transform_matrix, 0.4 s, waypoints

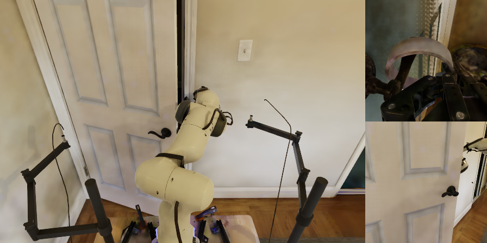R 756 46 144, 9 94 -33, 100 -8 3, 8. Camera -468 -16 887, 85 -2 -53, -3 -100 0
matrix: -0.005 0.996 0.088 0.756 0.333 -0.082 0.940 0.046 0.943 0.034 -0.331 0.144; gripper: 0.008

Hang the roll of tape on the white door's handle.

matrix: 0.000 0.998 0.066 0.749 0.366 -0.061 0.929 0.043 0.931 0.024 -0.365 0.123; gripper: 0.000
